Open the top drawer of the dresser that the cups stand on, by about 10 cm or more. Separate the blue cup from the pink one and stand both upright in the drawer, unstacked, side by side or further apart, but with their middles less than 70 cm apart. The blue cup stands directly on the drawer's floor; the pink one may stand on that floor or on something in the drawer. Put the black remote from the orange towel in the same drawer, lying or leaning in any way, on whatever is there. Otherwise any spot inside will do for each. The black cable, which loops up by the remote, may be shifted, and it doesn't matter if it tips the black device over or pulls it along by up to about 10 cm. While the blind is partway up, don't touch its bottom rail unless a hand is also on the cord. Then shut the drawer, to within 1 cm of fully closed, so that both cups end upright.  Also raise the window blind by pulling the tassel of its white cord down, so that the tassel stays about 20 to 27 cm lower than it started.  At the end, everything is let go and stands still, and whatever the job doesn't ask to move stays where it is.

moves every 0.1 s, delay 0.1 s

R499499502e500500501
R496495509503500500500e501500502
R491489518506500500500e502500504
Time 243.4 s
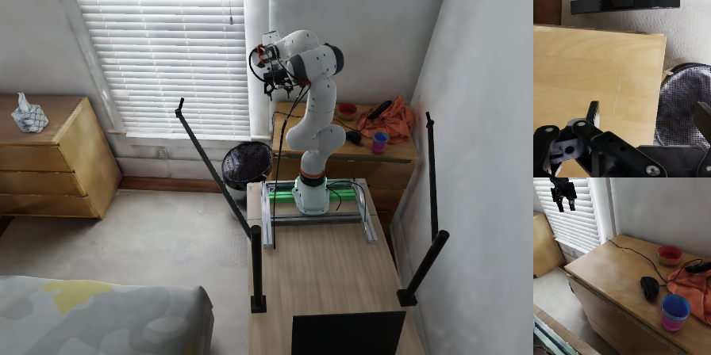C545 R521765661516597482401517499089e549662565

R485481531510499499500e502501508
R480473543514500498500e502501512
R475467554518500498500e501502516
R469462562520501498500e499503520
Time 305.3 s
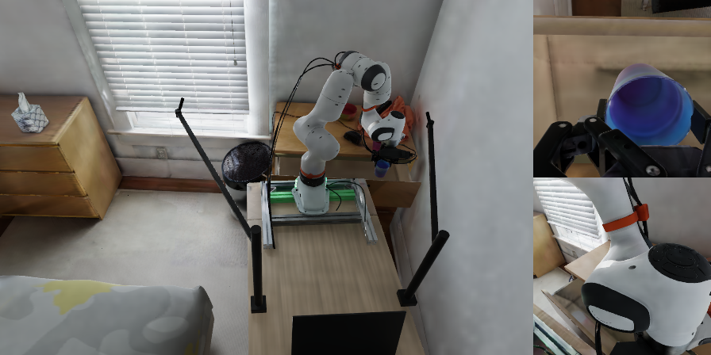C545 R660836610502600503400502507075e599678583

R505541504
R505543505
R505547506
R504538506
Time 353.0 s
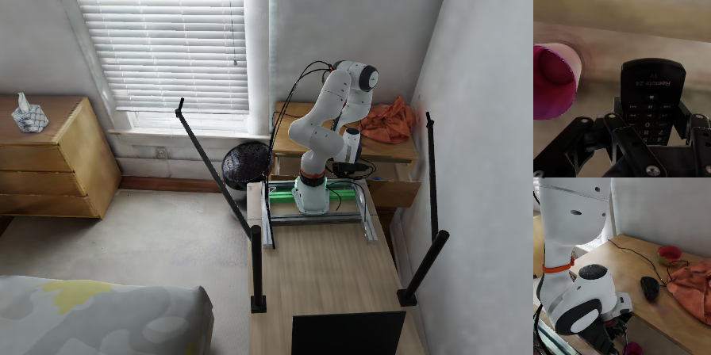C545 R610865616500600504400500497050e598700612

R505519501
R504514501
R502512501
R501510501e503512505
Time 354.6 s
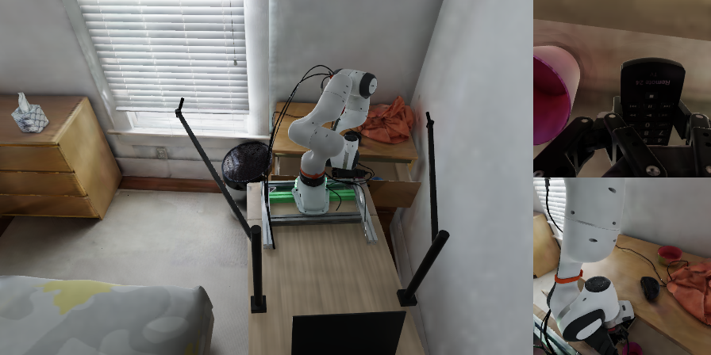C545 R612875617501600504400502496056e600711618

R499500499500500500510
hold
hold
hold
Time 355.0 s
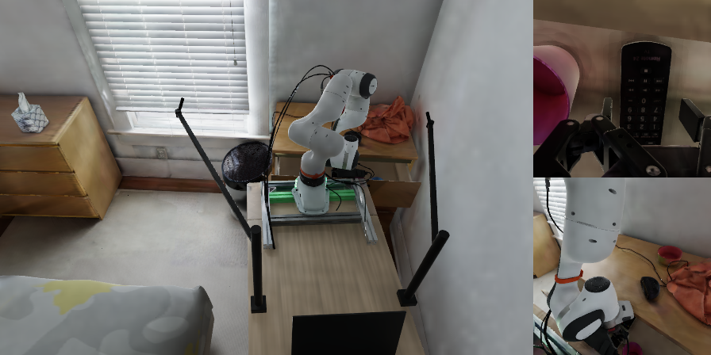C545 R612875617502600504400502496067e601711618

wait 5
R500489499
R499479499
R500462498499503500500
R501447497499505500500
R503429494496507501500
R504416491493509501500
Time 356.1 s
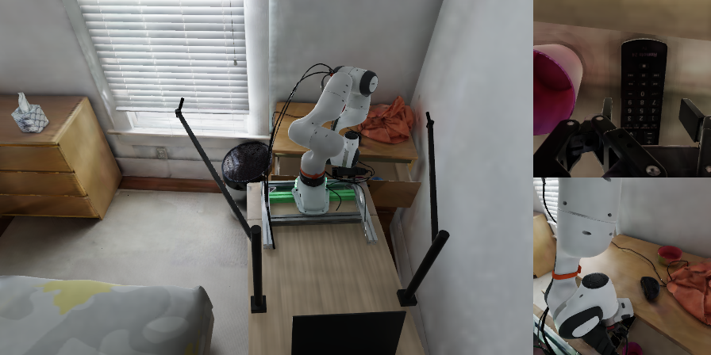C545 R612867616502600504400502500067e599702612

R501430492494507501500
R503425491492505501500
R504423489489504501500
R506428489487503500500
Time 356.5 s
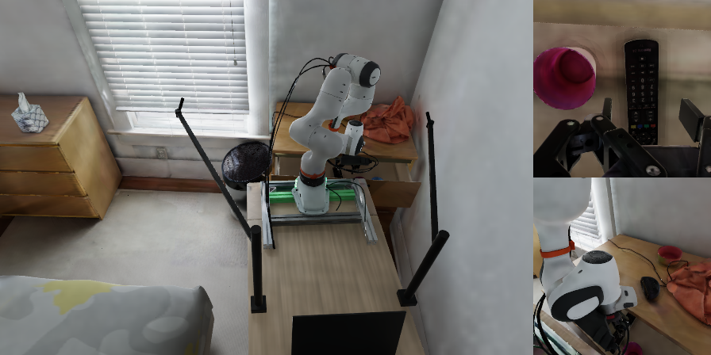C545 R613850616499600497400499505067e593682595

R512431487488502498500
R509450486491500497500
R502469488494500498500
R498484490496500499500
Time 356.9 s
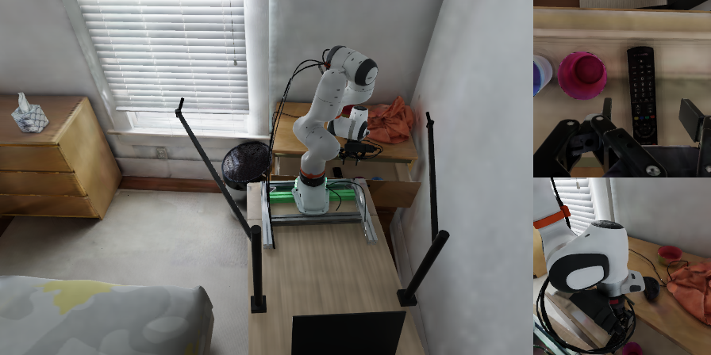C545 R617835615500599490400501506067e586671581

R497492491497500500500
R499494493
R501494494
R502494497
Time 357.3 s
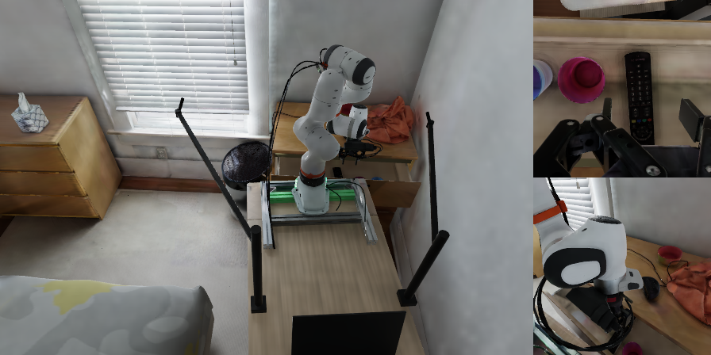C545 R616834613499599488400500506067e583669579

R502494498
R501496500
R500497500
hold
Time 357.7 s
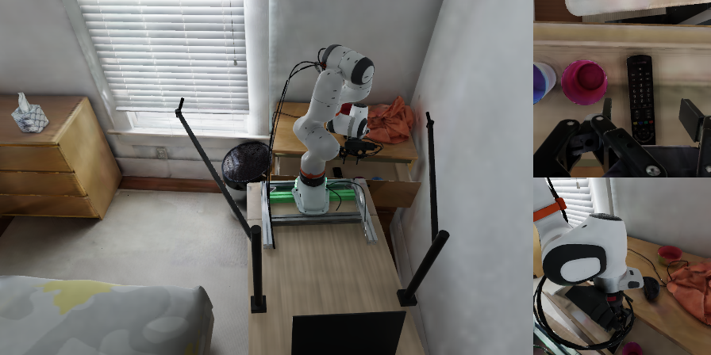C545 R616832613500599487400501506067e582668578

hold
hold
hold
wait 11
R511501490502500500460
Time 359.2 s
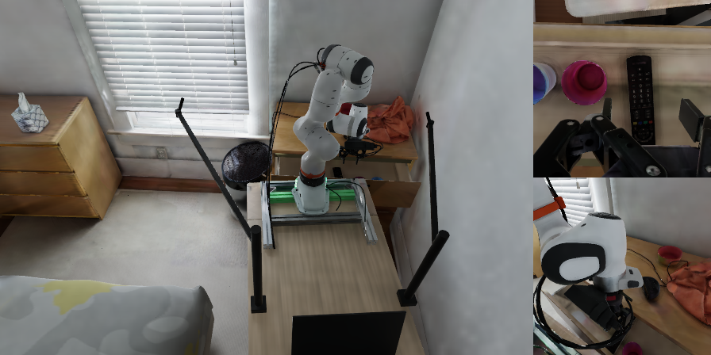C545 R616832612500599487400501506067e581668578

R521500480503500500460
R522500479503500500460
R528500473505500499460
R529500470506500499460
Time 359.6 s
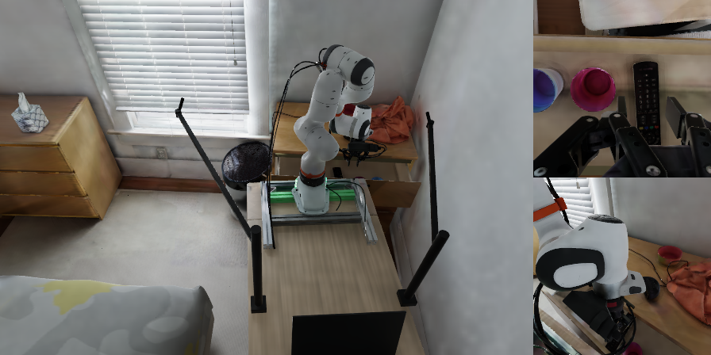C545 R621832608500599488400500506038e582668576

R532499467507500499467
R525500473506500499477
R526501472505500499486
R526504472505500499500
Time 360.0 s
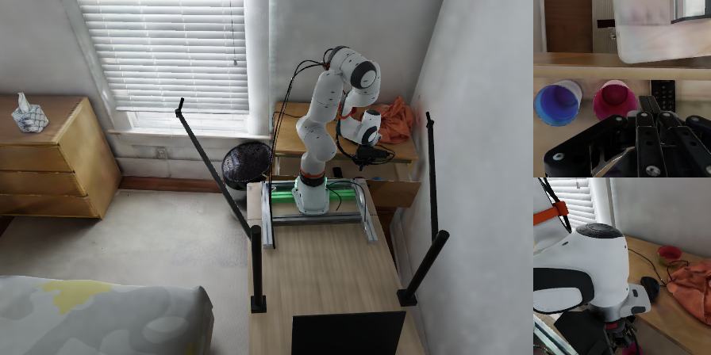C545 R630831598500600493400500506000e585668571

R530505468505500499500
R524506475504500499500
R525511475504500499500
R526516476504500500500
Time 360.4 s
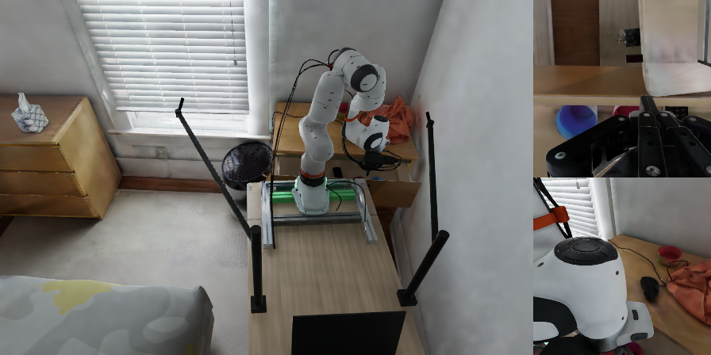C545 R637832589501600496400501506000e589669567

R527518477504500500500
R523528485504500500500
R518538497505500499500
R511538508504500499500
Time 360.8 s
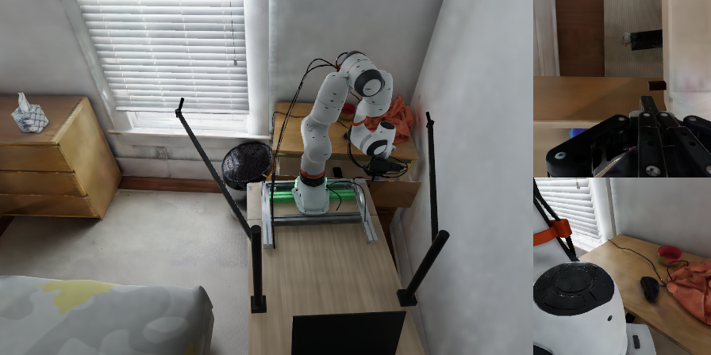C545 R642836583501600499400501507000e595672565

R507536514503499500500
R506527517
R507518517
R507511517
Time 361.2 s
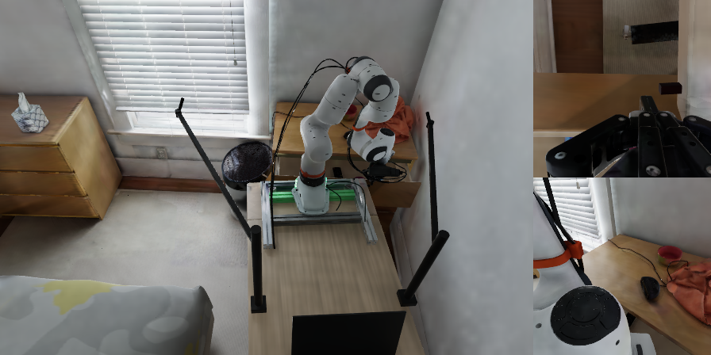C545 R643844587499600501400499505000e604677567

R507507516
R506505519502502498500
R506504523502502498500
R506504533504502498500
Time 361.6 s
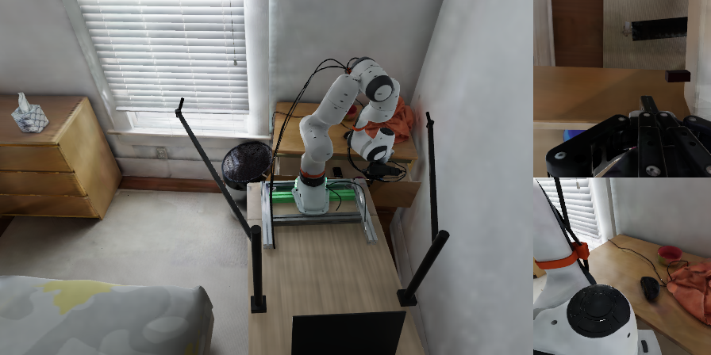C545 R643845589499600501400499505000e605679569

R507504543505502498500
R507503551506502498500
R507503556507502498500
R507503557507502498500
